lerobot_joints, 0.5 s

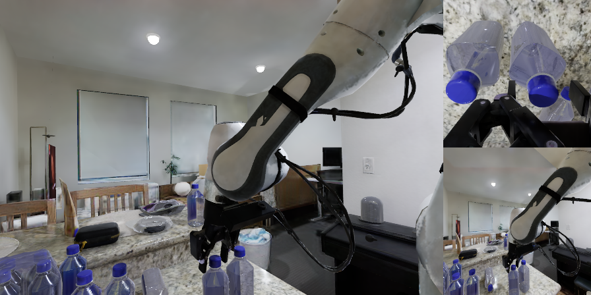R joints 3 -19 6 -158 -1 151 14, 425 56 166, 19 -1 -98, 6 100 0, 62. Camera 30 413 444, 71 -70 1, -70 -71 -2
{"j1.pos": 2.7, "j2.pos": -18.9, "j3.pos": 5.9, "j4.pos": -157.9, "j5.pos": -1.2, "j6.pos": 150.8, "j7.pos": 13.6, "grip.pos": 71}

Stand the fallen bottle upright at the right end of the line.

{"j1.pos": 2.7, "j2.pos": -19.5, "j3.pos": 6.0, "j4.pos": -158.1, "j5.pos": -1.2, "j6.pos": 150.5, "j7.pos": 13.7, "grip.pos": 70}
